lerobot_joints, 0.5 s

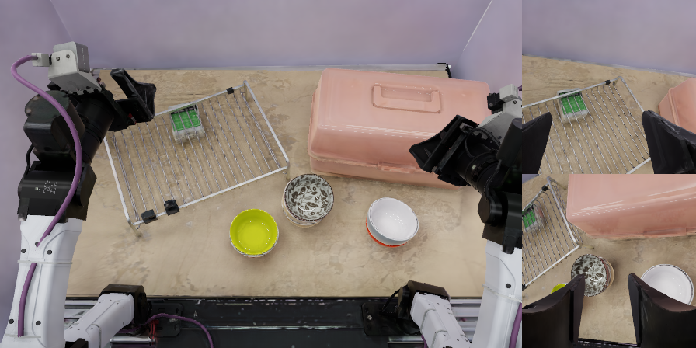R joints -13 51 80 -59 -22 19, 231 -279 350, 86 18 -48, -7 -89 -46, 41. L joints -3 57 74 -23 5 -17, 332 256 408, 98 -15 -13, -11 -95 29, 88. Camera -148 5 966, 48 2 -88, 0 -100 -2
{"right_j1.pos": -13.3, "right_j2.pos": 50.6, "right_j3.pos": 79.9, "right_j4.pos": -59.4, "right_j5.pos": -21.9, "right_j6.pos": 19.0, "right_grip.pos": 46, "left_j1.pos": -3.4, "left_j2.pos": 56.7, "left_j3.pos": 73.8, "left_j4.pos": -23.3, "left_j5.pos": 4.7, "left_j6.pos": -16.9, "left_grip.pos": 100}

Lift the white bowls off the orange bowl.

{"right_j1.pos": -18.3, "right_j2.pos": 54.9, "right_j3.pos": 79.9, "right_j4.pos": -72.7, "right_j5.pos": -21.5, "right_j6.pos": 12.2, "right_grip.pos": 45, "left_j1.pos": -3.4, "left_j2.pos": 56.7, "left_j3.pos": 73.8, "left_j4.pos": -23.3, "left_j5.pos": 4.7, "left_j6.pos": -16.9, "left_grip.pos": 100}
